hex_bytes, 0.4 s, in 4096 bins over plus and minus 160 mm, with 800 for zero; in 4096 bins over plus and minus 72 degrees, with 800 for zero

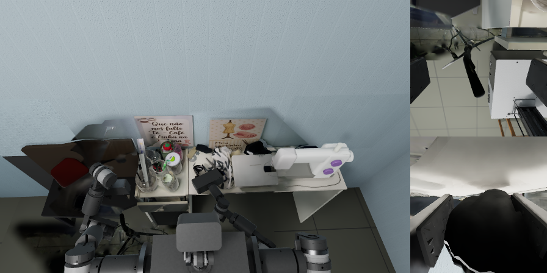R -21 1269 640, -41 41 82, -89 1 -45, 46. L -429 1194 442, 3 100 -2, 100 -2 4, 86. Camera 1293, 1 82 57, 100 -1 0

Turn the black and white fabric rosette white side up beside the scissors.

7F98208057FD7FF7FE820800800800800800800000
